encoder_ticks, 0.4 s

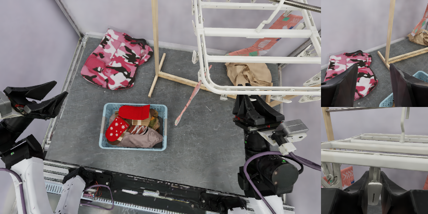R joints 16 60 50 37 -2 2, 353 -188 446, 84 30 46, 34 -94 -1, 16. L joints 41 56 44 41 69 -26, 293 343 372, 85 -50 18, -51 -86 0, 48. Camera 149 0 858, 28 5 -96, 17 -99 0
2230,2734,2622,2469,2024,2066,16,2517,2691,2544,2516,2834,1749,48

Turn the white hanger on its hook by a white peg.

2415,2834,2652,2569,2313,1896,16,2517,2691,2544,2516,2834,1749,48
